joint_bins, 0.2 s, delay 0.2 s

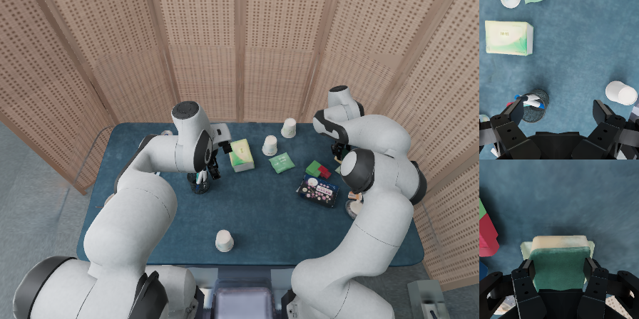R joints -28 49 24 -82 -39 107 -80, 631 -439 66, -30 -29 -91, 70 -71 0, 57. L joints 3 -26 -19 -147 -18 128 22, 410 112 291, 10 -13 -99, -94 -33 -5, 85. Camera -98 -4 1145, 53 3 -85, 4 -100 -1

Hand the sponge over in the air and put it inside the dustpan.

126 129 128 126 127 130 129 50 128 128 128 128 128 128 128 254
